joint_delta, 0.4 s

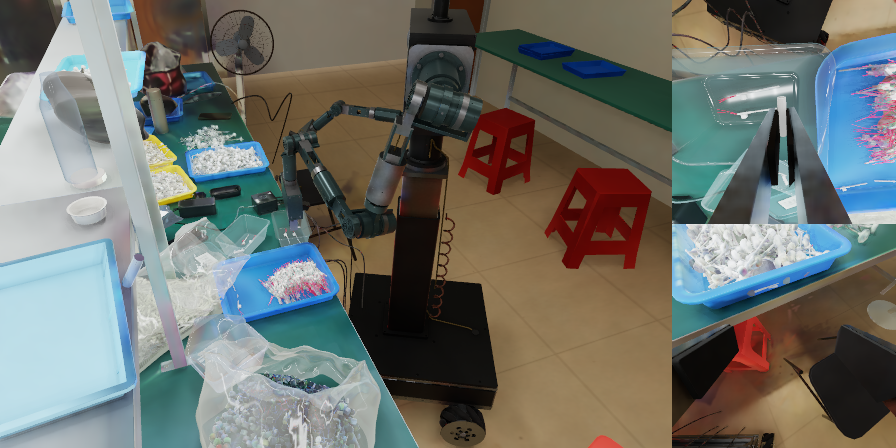R joints -100 78 100 -101 20 46 -9, 596 -418 52, 74 -1 -68, -1 -100 0, 80. L joints -105 -90 144 -98 -13 106 103, 442 169 82, 0 -1 -100, -35 94 -1, 5. Torso joints 140. Base. Camera 133 1404 954, 11 -82 -56, -99 -14 0

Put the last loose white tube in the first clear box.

L500501499512502489504496 B500500500
